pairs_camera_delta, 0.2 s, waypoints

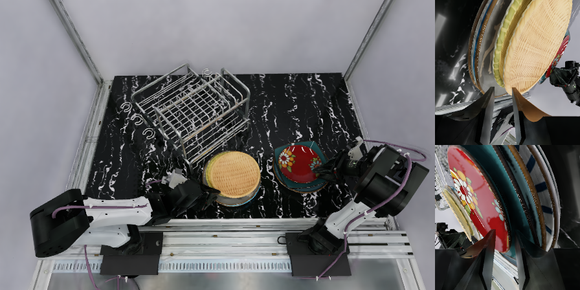R 367 96 976, -61 -5 79, 55 69 47, 20. L -11 169 934, 52 -20 83, 39 -81 -44, 21. Camera 963, -1 -50 -86

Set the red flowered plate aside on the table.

R: position x=+0 y=+3 z=+2 rotation rx=-0.8 ry=-0.1 rz=+0.5 grip=-1 | L: position x=+2 y=-2 z=-2 rotation rx=+0.4 ry=+0.6 rz=-0.2 grip=-1
